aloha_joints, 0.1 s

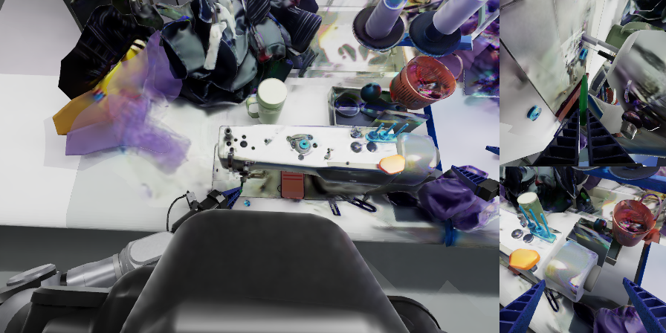R joints 58 -84 -56 -89 33 -58 21, 334 -511 318, 70 41 -59, 49 -87 -3, 103. L joints -4 49 -60 -118 -56 23 -107, 296 26 67, 71 -59 -39, 54 8 84, 11. Camera 120 -15 865, 30 1 -95, 4 -100 0
[-0.075, 0.852, -1.043, -2.052, -0.985, 0.398, -1.876, 0.10, 1.019, -1.471, -0.975, -1.550, 0.575, -1.021, 0.360, 1.00]

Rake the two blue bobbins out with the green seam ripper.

[-0.094, 0.847, -1.036, -2.043, -0.974, 0.391, -1.873, 0.00, 1.019, -1.471, -0.975, -1.550, 0.575, -1.021, 0.360, 1.00]
